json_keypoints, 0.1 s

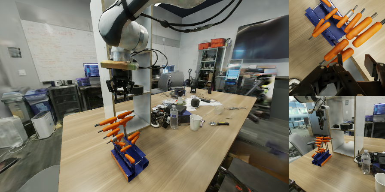R 618 194 347, 0 10 -100, 55 83 8, 43. Camera 159 370 501, 78 -56 -28, -58 -81 -1
{"arm": {"points": [618.3, 182.0, 466.2, 600.4, 167.4, 344.2, 635.6, 219.9, 349.3]}}

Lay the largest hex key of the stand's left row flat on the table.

{"arm": {"points": [642.8, 220.8, 445.4, 608.9, 206.9, 326.8, 659.7, 245.4, 324.9]}}
